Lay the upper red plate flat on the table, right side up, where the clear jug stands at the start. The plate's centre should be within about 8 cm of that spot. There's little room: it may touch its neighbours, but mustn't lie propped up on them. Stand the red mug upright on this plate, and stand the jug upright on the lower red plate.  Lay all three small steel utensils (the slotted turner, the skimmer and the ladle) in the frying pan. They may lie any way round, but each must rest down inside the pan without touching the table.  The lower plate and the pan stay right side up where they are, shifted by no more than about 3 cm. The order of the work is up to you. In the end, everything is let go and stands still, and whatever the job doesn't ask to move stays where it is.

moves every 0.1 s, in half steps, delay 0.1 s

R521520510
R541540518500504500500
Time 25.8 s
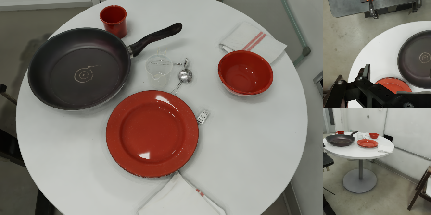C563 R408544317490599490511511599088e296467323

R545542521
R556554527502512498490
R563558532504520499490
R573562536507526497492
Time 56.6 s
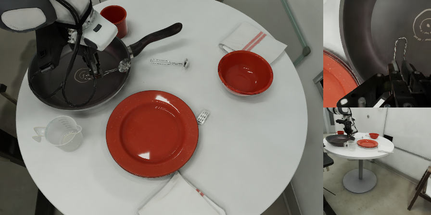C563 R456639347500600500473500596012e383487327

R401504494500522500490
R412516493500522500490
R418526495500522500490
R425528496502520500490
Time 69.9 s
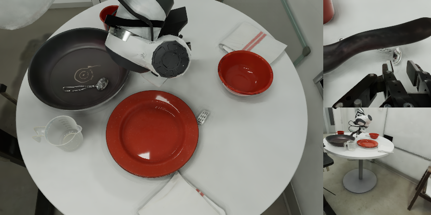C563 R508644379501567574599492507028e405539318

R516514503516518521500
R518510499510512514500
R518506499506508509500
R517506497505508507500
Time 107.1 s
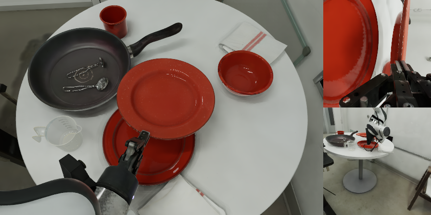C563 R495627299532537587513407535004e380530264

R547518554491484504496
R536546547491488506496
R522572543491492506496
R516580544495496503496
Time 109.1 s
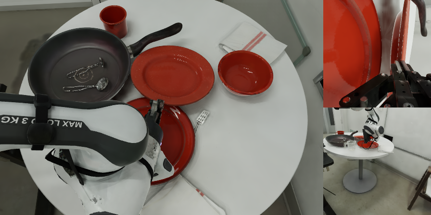C563 R503639326523545586513411543004e392538277

R506510501
R506510501
R504508501
R505506497
R503502494
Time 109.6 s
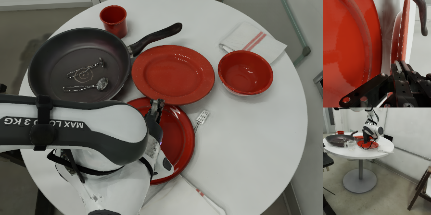C563 R503640327524544586513410542004e392539277

R503500493
R503500494
hold
hold
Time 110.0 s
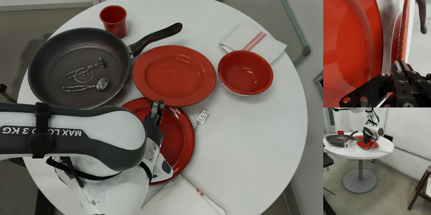C563 R504640325525543587512410541004e391540276

R497500504
R497500504
R497500504
R497500504
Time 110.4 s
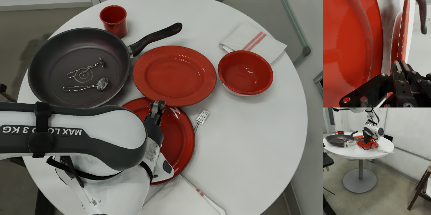C563 R504640325525543587512410542004e391540276

R497500504
hold
hold
hold
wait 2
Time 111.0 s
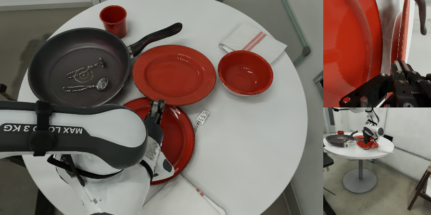C563 R504640326524543587512410541004e391540277

hold
R500506508
R503512519
R506518532
R509522540502500500496
R514524543504502501496
R518526544504504499496
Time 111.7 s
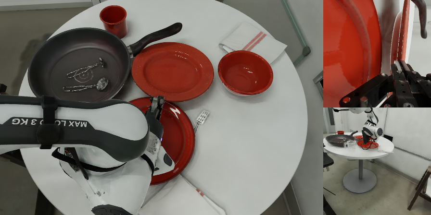C563 R503641330523543588511410541004e392541278

R519524540507504497496
R520520536509506498496
R519512526507506497496
R517508517505506497496
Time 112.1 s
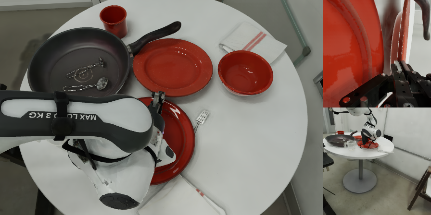C563 R504644336522541589511409540004e394545280

R515504509494508499496
R511502506486510501496
R507502503477510504496
R499502504470510509496
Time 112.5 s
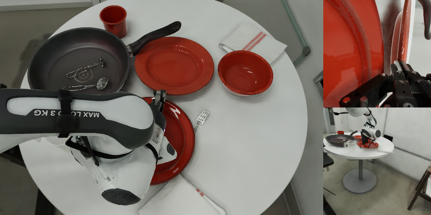C563 R505645338523542588511409540004e394545281

R494500501472508509496
R487504495476506508496
R483506491480506506514
R482510488485506505510
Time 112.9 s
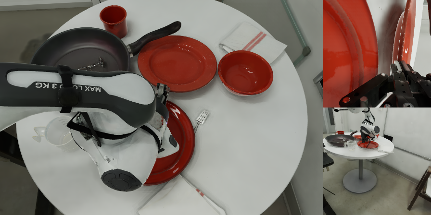C563 R507644339524549584513413547005e396541283

R482514486489506506509
R483510491491504504500
R487504495493502505500
R490500500
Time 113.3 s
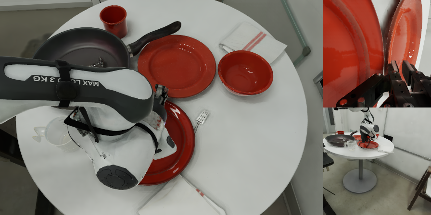C563 R506645338524553581515415551014e395538283

R493498503
R497500504
R499502504
R502504502
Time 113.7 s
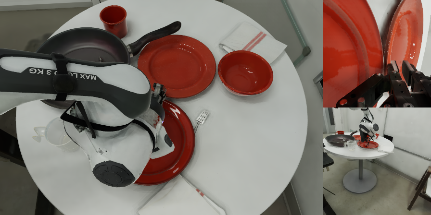C563 R505645337524555580517417553014e395535284

R504506503494500501500
R504504501487500504500
R501502496483500505500
R498500489478500506500
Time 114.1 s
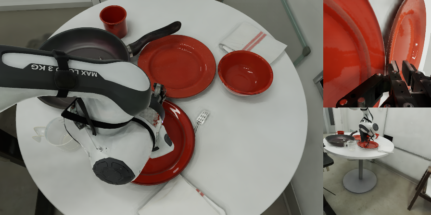C563 R505646337524558578518418555014e396534285

R493496482480498506500
R490494480483498505500
R487496481487496504500
R485492481491496502500
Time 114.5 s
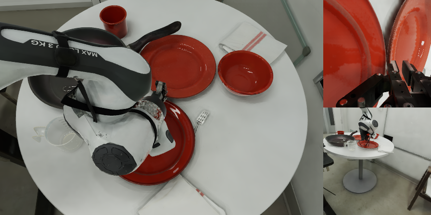C563 R505645335524564573521423561014e397530288

R485488481493496503500
R487492485496496501500
R487494492
R489498496
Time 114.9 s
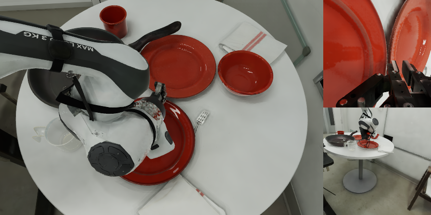C563 R505643333523566571521425563014e396527288

R490502500
R492502500
R492502500
R494502499
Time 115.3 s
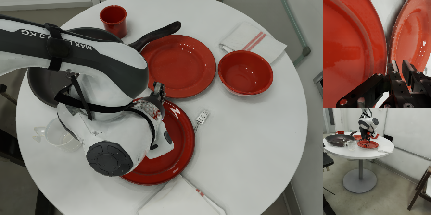C563 R504643333523567571521426564014e396526288

hold
R500496502
R501496504
R501498504
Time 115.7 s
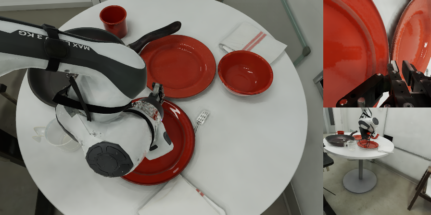C563 R503643332522567570520426564014e395526287

R501502504
R502502502
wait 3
R513498496492492490500
R522492490483484481500
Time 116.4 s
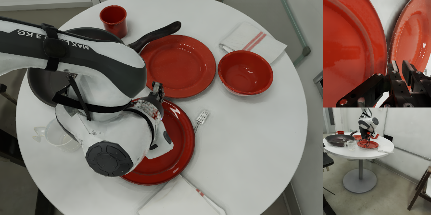C563 R503643332522567571520426564014e395526287

R533486486477476471508
R544482482472472464508
R548482483469470462510
R550484483467470461500
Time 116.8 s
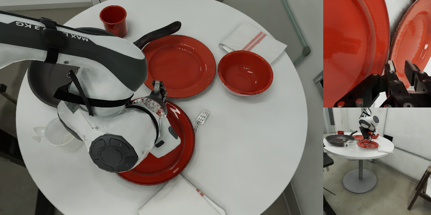C563 R506642331522571567505431572023e396526287

R550486485464468463508
R550490483464466465500
R550492481464466465508
R553496477462466466500
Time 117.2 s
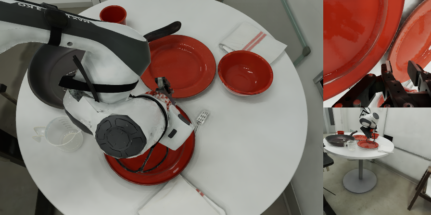C563 R512639329525577559481444581031e397526290

R553500477462464466508
R555504478461464468500
R559506481461462468500
R563510481461462468500
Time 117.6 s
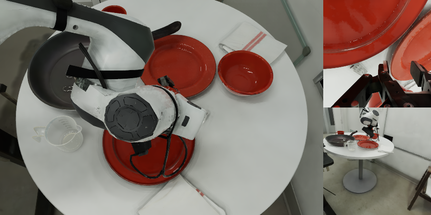C563 R517639327527582551463459584039e398526293

R566516482463462471500
R568520482463462471500
R568524484464462473500
R564524486468466476500
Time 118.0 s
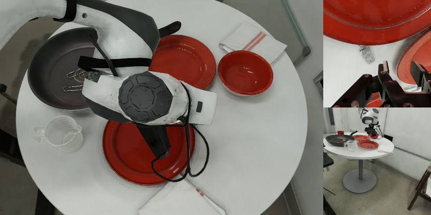C563 R523640325528586542445478581039e400529298

R559522489472470478500
R553520490477474481500
R546516492481476484500
R542514492482478486500
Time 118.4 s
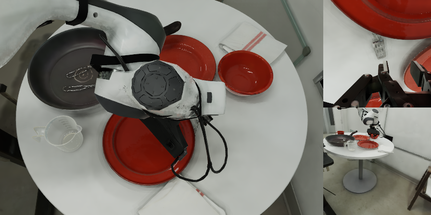C563 R529642324530588536434493575039e402535302

R538512493482480488500
R536512495481480490500
R533510496485482491500
R527508499489486492500
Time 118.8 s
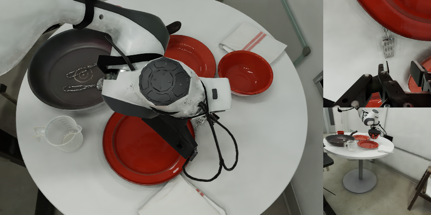C563 R532643322531589532428500570039e403539304

R523506498493490495500
R517504497493492495500
R514502499494492497500
R512502500494492497500
